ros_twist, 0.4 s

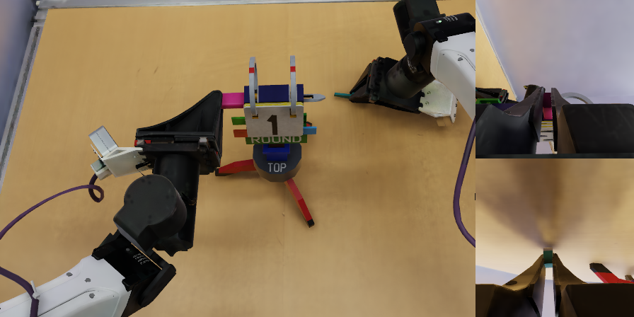R 522 -103 17, 14 30 -94, -98 20 -8, 10. L 373 117 245, 100 0 2, -2 1 100, 11. Camera 2 -2 854, 43 12 -90, 6 -99 -10

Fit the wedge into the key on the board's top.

right_twist: {linear: {x: -0.002, y: 0.001, z: -0.002}, angular: {x: 0.00, y: 0.00, z: 0.00}}
right_gripper: {position: 0.000}
left_twist: {linear: {x: 0.000, y: 0.000, z: 0.000}, angular: {x: 0.00, y: 0.00, z: 0.00}}
left_gripper: {position: 0.000}
